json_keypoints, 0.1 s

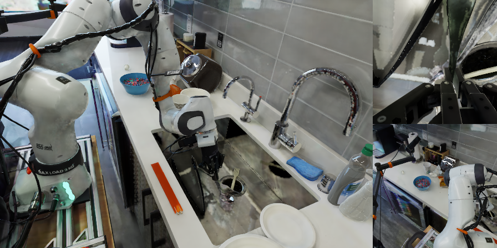R 529 -25 58, 12 -39 -91, 95 30 0, 9. Camera 116 -611 798, 34 75 -57, 93 -37 6
{"arm": {"points": [514.4, 21.7, 167.1, 514.7, -29.5, 57.6, 542.4, -20.9, 57.5]}}

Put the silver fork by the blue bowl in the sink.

{"arm": {"points": [510.0, 21.9, 150.9, 513.5, -25.8, 40.4, 532.7, -20.1, 40.4]}}
